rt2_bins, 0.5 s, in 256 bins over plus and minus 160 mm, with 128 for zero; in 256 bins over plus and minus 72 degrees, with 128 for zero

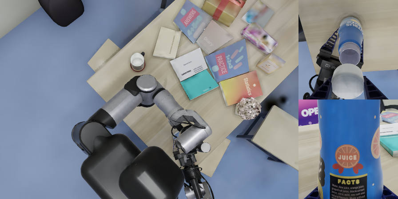R 265 -55 80, 45 89 -9, 89 -45 0, 63. L 263 -58 265, -1 -1 -100, 100 -9 -1, 39. Camera 154 71 1423, 10 10 -99, 72 -69 0

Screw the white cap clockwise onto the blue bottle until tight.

0 128 128 128 128 128 128 108 130 133 114 128 127 128 255
